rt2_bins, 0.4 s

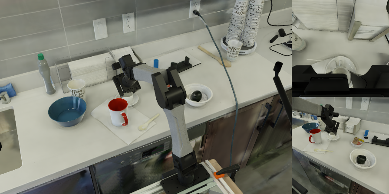R 497 43 48, 61 5 -79, 9 -100 0, 60. Camera -475 401 921, 68 -33 -65, -44 -90 -1

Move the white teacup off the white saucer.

0 104 149 172 128 127 142 71
